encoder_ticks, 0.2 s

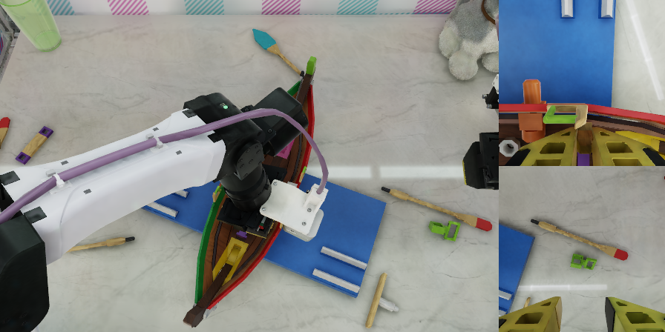R joints 0 78 72 -70 0 0, 272 -306 187, 24 0 -97, 0 -100 0, 29. L joints -47 111 87 -59 13 65, 240 -5 93, -10 -23 -97, -92 39 0, 9. Camera 12 2 714, 46 3 -89, 1 -100 -2
2050,2932,2867,1248,2048,2049,29,1511,3311,3035,1375,2199,2790,9

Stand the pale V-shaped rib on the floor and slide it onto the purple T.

2050,2932,2867,1248,2048,2049,30,1511,3310,3031,1379,2197,2790,0
